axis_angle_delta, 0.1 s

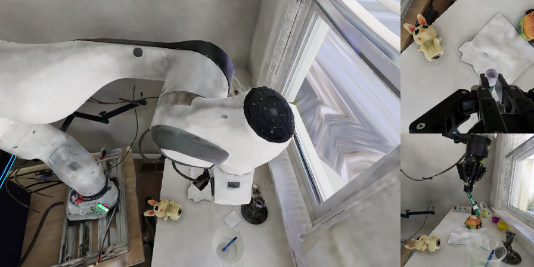R 411 -238 242, -7 31 -95, 88 47 9, 16. Camera 311 -471 720, 19 60 -77, 95 -31 0

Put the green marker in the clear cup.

position: 0.5 -5.5 1.3; rotation: 0.14 0.96 0.23 6.7; gripper: 0.0
